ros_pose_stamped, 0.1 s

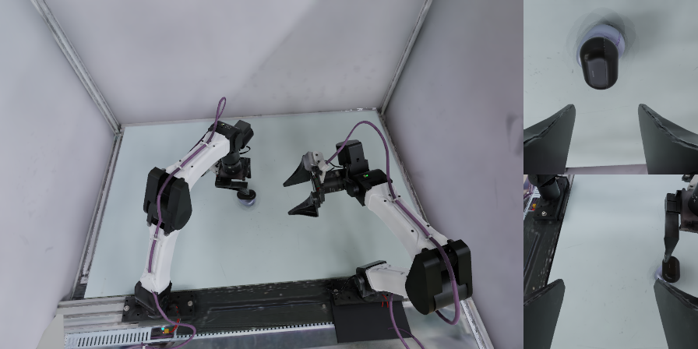R 216 -90 239, -4 98 -18, 100 4 -1, 85. L 355 33 101, -1 -1 -100, 99 -15 -1, 59. Camera -186 2 956, 56 -3 -83, -7 -100 -2
right_pose: {position: {x: 0.2158, y: -0.0902, z: 0.2388}, orientation: {x: -0.535, y: -0.552, z: -0.441, w: 0.462}}
right_gripper: {position: 0.0846}
left_pose: {position: {x: 0.3547, y: 0.0334, z: 0.1013}, orientation: {x: 0.759, y: 0.651, z: -0.004, w: 0.000}}
left_gripper: {position: 0.0592}

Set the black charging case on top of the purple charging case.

right_pose: {position: {x: 0.2156, y: -0.0903, z: 0.2386}, orientation: {x: -0.536, y: -0.552, z: -0.441, w: 0.462}}
right_gripper: {position: 0.0850}
left_pose: {position: {x: 0.3476, y: 0.0392, z: 0.1061}, orientation: {x: 0.758, y: 0.652, z: -0.006, w: -0.013}}
left_gripper: {position: 0.0593}
